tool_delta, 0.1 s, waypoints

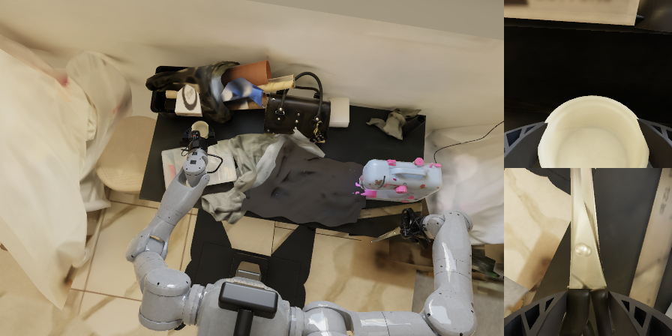R 600 1161 37, -5 100 -1, -31 -1 95, 32. L -221 1160 452, -7 50 86, 100 0 8, 77. Camera 1248, 0 97 24, 100 0 0

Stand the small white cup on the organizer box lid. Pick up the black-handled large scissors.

R507503496500499500483 L500498495500501500483
